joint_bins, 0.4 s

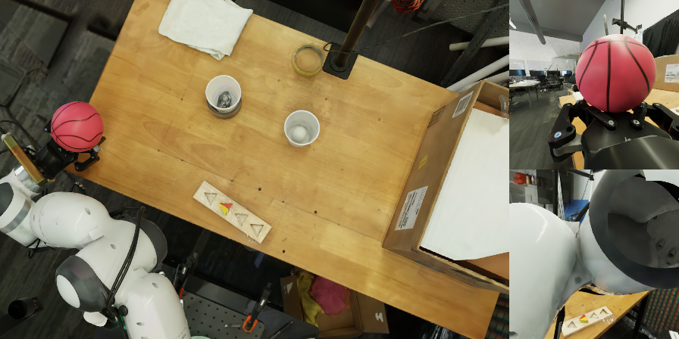R joints 33 60 46 -99 -120 53 -41, 470 461 120, 88 -46 15, -46 -89 -2, 82. Camera 368 -11 1361, 12 5 -99, 39 -92 0

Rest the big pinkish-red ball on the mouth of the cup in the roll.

124 134 121 156 132 128 114 255
